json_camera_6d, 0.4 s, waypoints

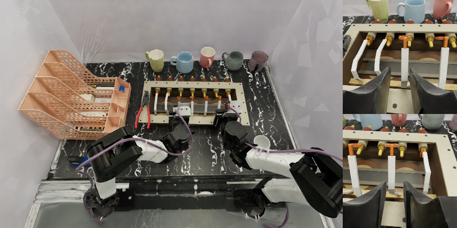R 217 -16 822, -1 -81 59, 100 -2 -1, 27. L 28 -18 827, -4 -85 52, 100 -3 4, 27. Camera 847, -2 -51 -86
{"right": {"position": [0.217, -0.016, 0.822], "rotation": [-0.023, -0.589, -0.808, 1.000, -0.020, -0.014], "gripper": 0.027}, "left": {"position": [0.028, -0.018, 0.827], "rotation": [0.017, -0.522, -0.853, 0.999, -0.026, 0.037], "gripper": 0.027}}

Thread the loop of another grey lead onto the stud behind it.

{"right": {"position": [0.213, -0.035, 0.822], "rotation": [0.013, -0.564, -0.826, 1.000, -0.009, 0.022], "gripper": 0.028}, "left": {"position": [0.035, -0.034, 0.828], "rotation": [0.003, -0.518, -0.855, 1.000, -0.023, 0.017], "gripper": 0.028}}
